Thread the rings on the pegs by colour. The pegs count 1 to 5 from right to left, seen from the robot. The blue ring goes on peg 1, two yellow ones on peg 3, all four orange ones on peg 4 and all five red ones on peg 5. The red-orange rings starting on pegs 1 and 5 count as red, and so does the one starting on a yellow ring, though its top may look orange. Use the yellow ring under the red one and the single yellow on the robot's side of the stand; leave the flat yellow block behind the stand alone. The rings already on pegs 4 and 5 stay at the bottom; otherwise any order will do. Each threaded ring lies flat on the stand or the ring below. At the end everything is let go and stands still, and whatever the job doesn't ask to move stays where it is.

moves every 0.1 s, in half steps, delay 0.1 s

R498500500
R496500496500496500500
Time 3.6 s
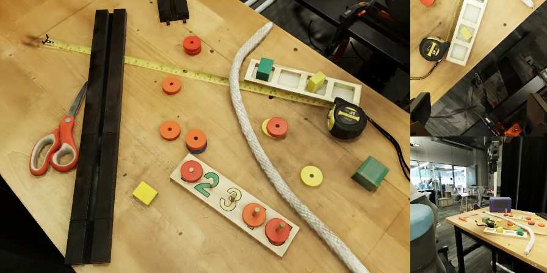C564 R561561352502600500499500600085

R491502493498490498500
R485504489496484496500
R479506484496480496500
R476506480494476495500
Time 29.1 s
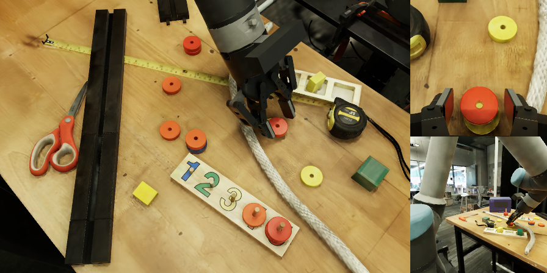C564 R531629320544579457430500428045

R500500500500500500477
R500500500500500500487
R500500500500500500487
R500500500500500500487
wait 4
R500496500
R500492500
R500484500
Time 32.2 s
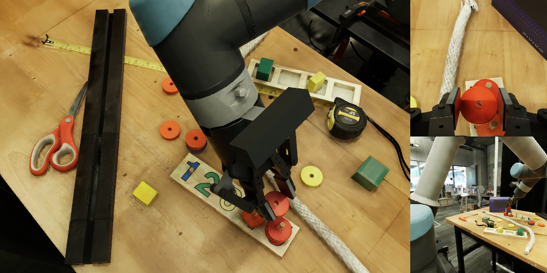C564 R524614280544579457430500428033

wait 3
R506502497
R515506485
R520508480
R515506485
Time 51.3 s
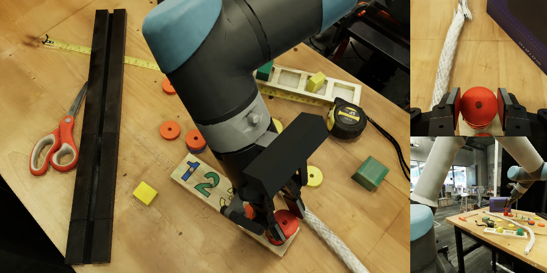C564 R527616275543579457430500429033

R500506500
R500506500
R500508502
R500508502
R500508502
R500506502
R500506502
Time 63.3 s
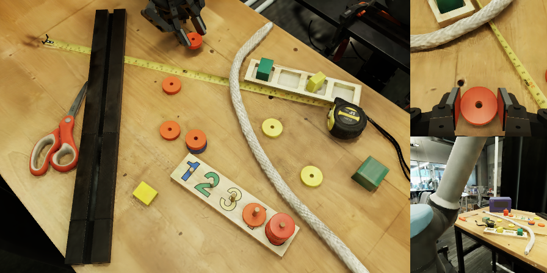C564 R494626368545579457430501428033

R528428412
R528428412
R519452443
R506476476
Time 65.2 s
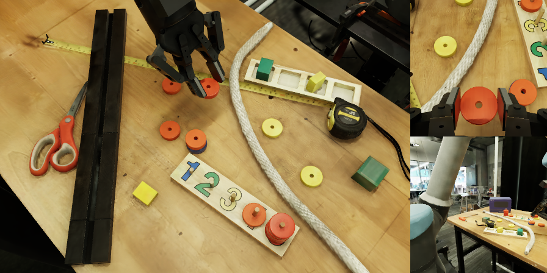C564 R504614318543580458430500429033

R610504253498500500490
R610502299496500498490
R579502372
R539504441
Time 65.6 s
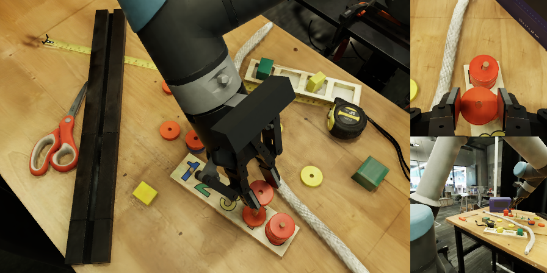C564 R523614280543579457430500429033

R507504485
R498504498
R500504500
R500506500
R500506500
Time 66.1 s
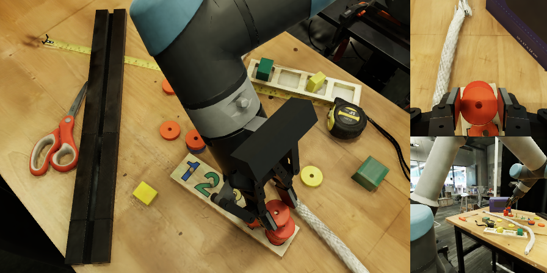C564 R524614278543579457430500429033

R498504498
R500500500
R500500500
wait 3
R506502495
R517506483
R522508478
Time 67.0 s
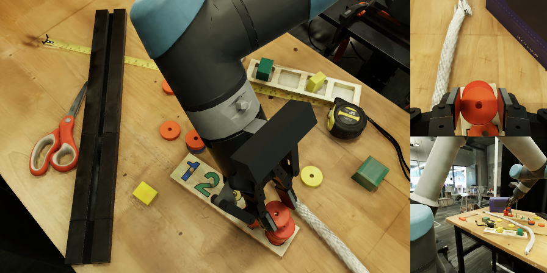C564 R525614277543579457430500429033

R515508485
R506504497
R502504500
hold
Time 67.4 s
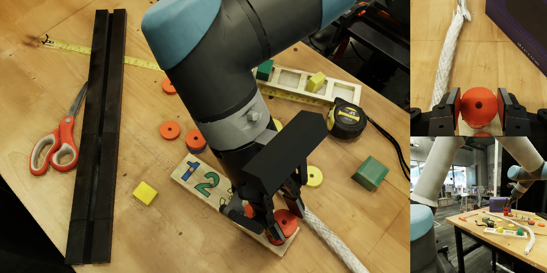C564 R527615275543579457430500429033

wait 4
R502504500
R502504500
R500504500
R500504500
R500504500
R500504500
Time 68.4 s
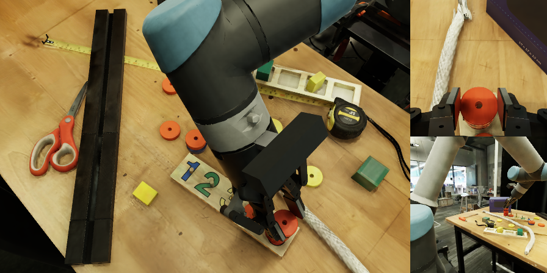C564 R527616275543579457430500429033

hold
R500504500
R500504500
R500504500
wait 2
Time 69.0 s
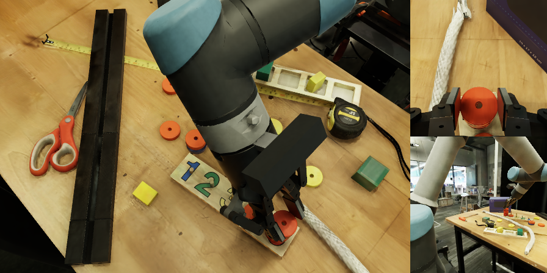C564 R527617275543579457430500429033

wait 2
R500502500
R500504500
R500506500
R500506500
R500506500
R500504500
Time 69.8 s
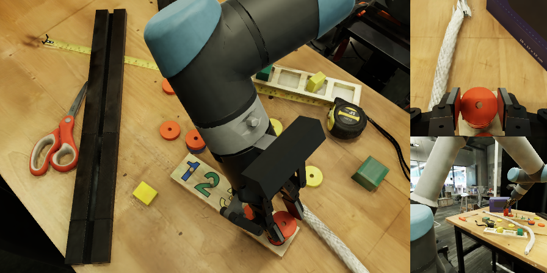C564 R527618275543579457430500429033

hold
hold
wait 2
R500500500500498500514
R500500500500498500513
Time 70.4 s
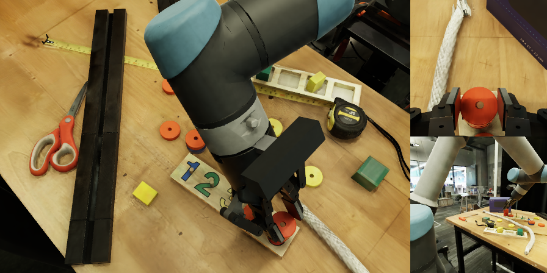C564 R527618275544579457430500429033

R500500500500500500513
R498498500
R500486500
R498474500
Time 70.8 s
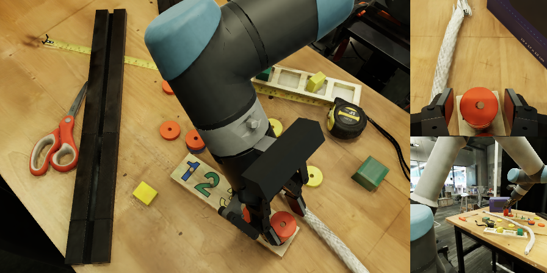C564 R527618275544579457430500429046

R498462500
R498454500
R498466500
R498480500
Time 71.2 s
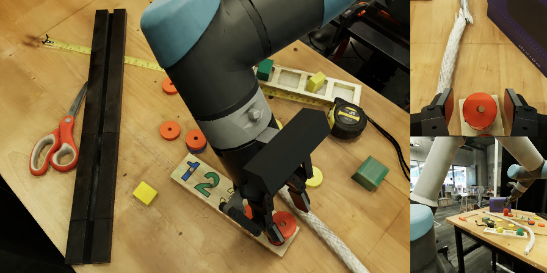C564 R527613275544579457430501429046

R496492500
R496494500
R496494500
R498494500
R498496500
hold
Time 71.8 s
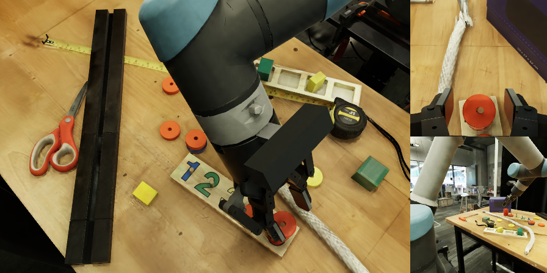C564 R527612275544579457430500429046

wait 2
R474506522
R413522579
R348544655502500500500
R319558711
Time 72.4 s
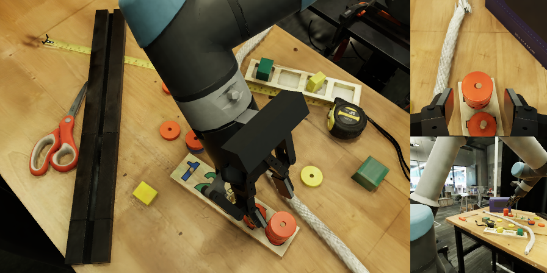C564 R518613284543579457430500429046

R341556717
R396540660498500498500
R455522578
R490510521
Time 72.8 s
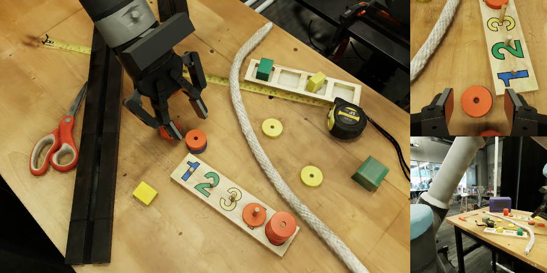C564 R492621317543579457430500429046

R502506500
R502504500
R502504500
R502506500
R502504500
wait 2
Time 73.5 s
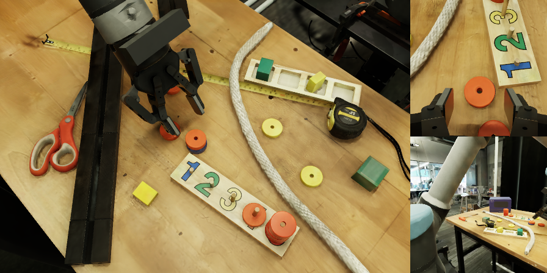C564 R492622318544579457430500429046

hold
R502508496
R505512492
R507514491
R507512493
R507512493
R507512493
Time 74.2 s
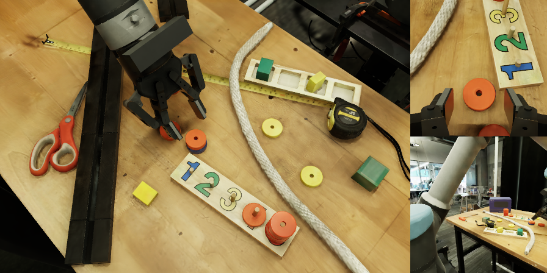C564 R493624317544579457430500429046

R509512493
R507510493
R507510493
R505508494
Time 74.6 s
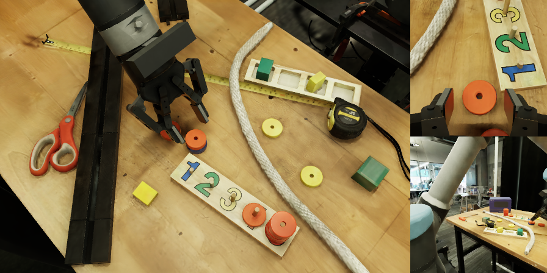C564 R494626316544579457430500429046

R506508495
R505506494
R505506494
R504506496
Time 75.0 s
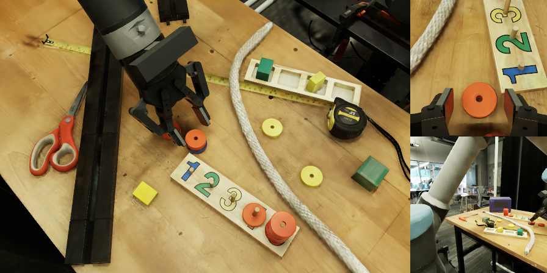C564 R494627316544579457430500429046

R504506496
R505506494
R505506494
R505506494
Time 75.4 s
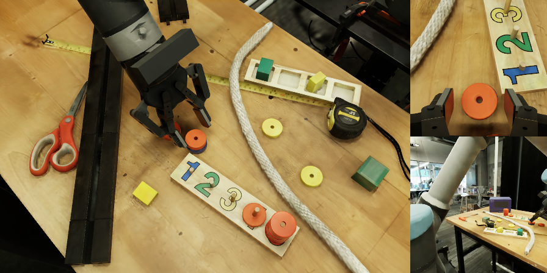C564 R495628315544579457430500429046

R504506496
R505506494
R505506494
R505506494
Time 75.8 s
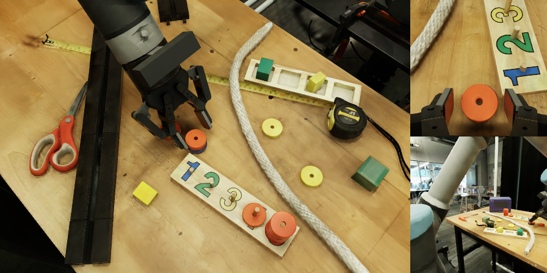C564 R495629315544579457430500429046

R504504496
R502504498
hold
hold
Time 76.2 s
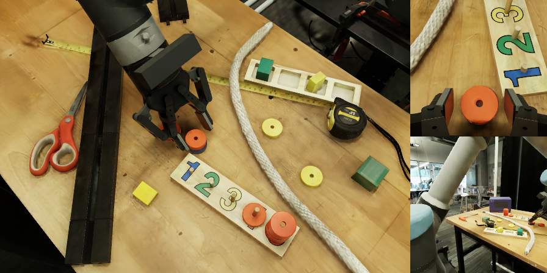C564 R495629315544579457430500429046

hold
hold
R500500498500500500474
R500500498500500500474
R500500500500500500477
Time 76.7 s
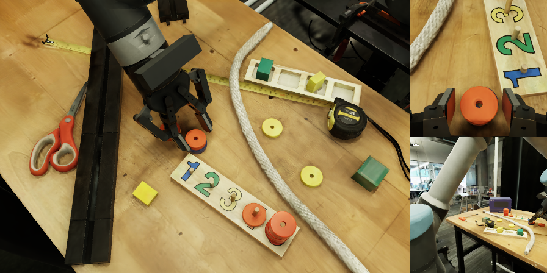C564 R496629314544579457430500429033

R500500500500500500487
R500500500500500500487
R500500500500500500487
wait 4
R500496500
R500492500
R500484500
R500476500
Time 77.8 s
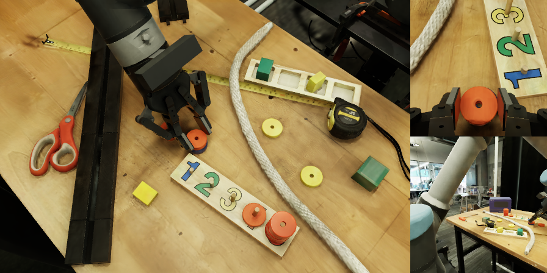C564 R496629314544579457430501429033

R498464500
R498454500
R517436467
R540424435
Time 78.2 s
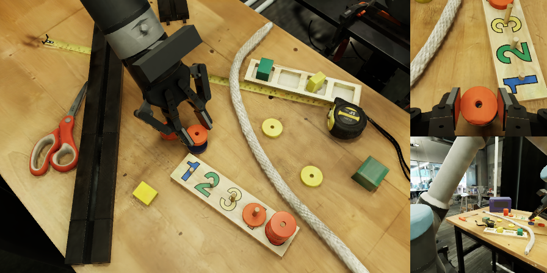C564 R497623313545579457430501429033

R535442443
R514470475
R496490500
R496492500
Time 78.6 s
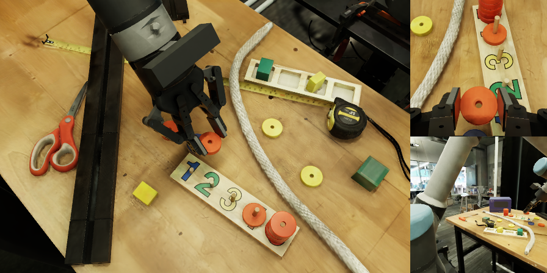C564 R501616306544579457430501429033

R498494500
hold
hold
hold
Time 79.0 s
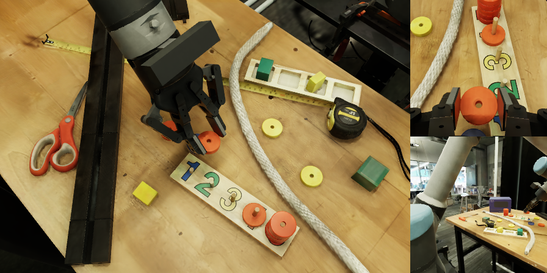C564 R501615306544579457430500429033

hold
R526504452
R584510367
R613512335
R581508395
R529504468
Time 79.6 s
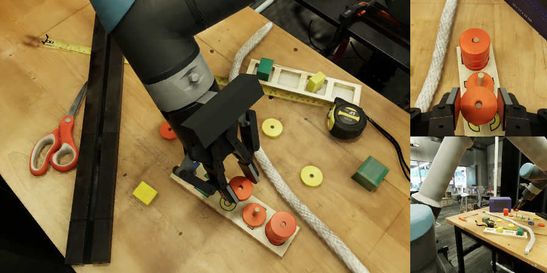C564 R516617284544579457430500429033

hold
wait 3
R506504495
R517508483
R522510480
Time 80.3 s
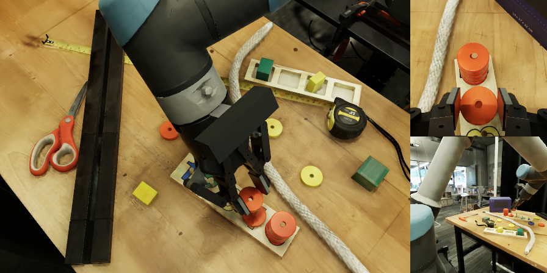C564 R517617283544579457430500429033

R515508487
R506506497
R502504500
hold
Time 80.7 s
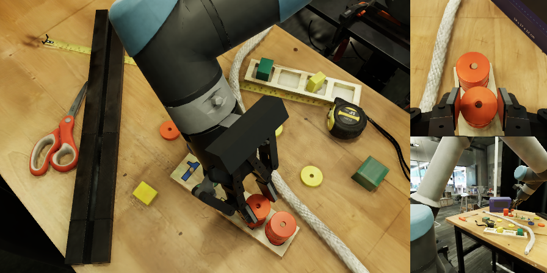C564 R518618281544579457430500429033

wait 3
R500504500
R500506500
R500506500
R500504500
R500504500
R500506500
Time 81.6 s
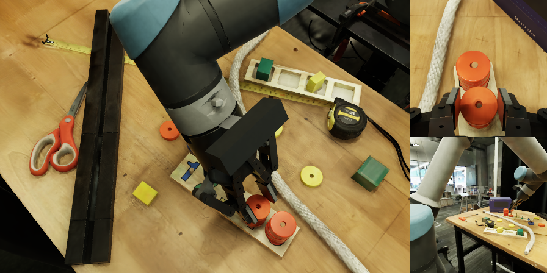C564 R518618281544579457430500429033

R500506500
R500504500
R500504500
hold
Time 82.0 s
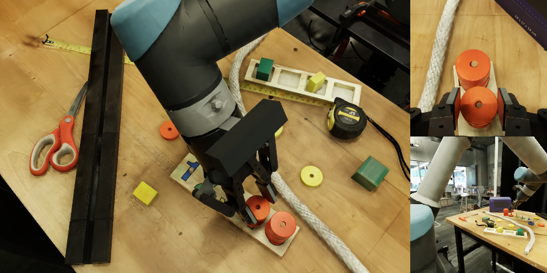C564 R518619281544579457430500429033

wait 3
R500506500
R500510500
R500512500
R500510500
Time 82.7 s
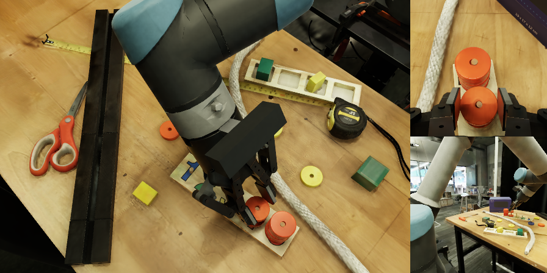C564 R518621281544579457430500429033

R500510500
R500510500
R500510500
R500508500
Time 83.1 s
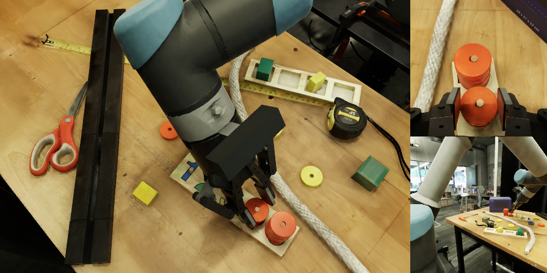C564 R518623281544579457430500429033

R500506500
R500506500
R500506500
R500506500
